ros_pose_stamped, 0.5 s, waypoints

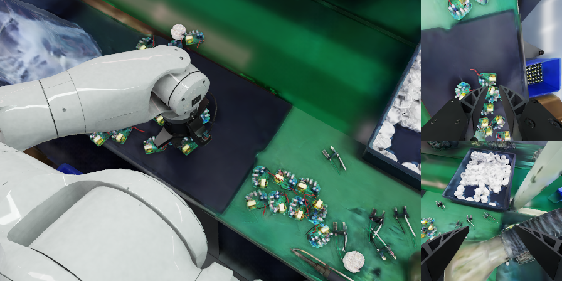R 357 -316 229, 53 14 -83, 25 -97 -1, 89. L 250 354 88, 0 0 -100, -98 20 0, 32. Camera 39 141 805, 31 20 -93, 55 -83 0
right_pose: {position: {x: 0.3568, y: -0.3158, z: 0.2286}, orientation: {x: -0.950, y: -0.118, z: -0.286, w: 0.039}}
right_gripper: {position: 0.0893}
left_pose: {position: {x: 0.2501, y: 0.3538, z: 0.0881}, orientation: {x: -0.634, y: 0.774, z: 0.001, w: 0.001}}
left_gripper: {position: 0.0318}

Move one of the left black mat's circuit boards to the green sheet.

left_pose: {position: {x: 0.2515, y: 0.3560, z: 0.0212}, orientation: {x: -0.634, y: 0.774, z: 0.000, w: 0.002}}
left_gripper: {position: 0.0307}
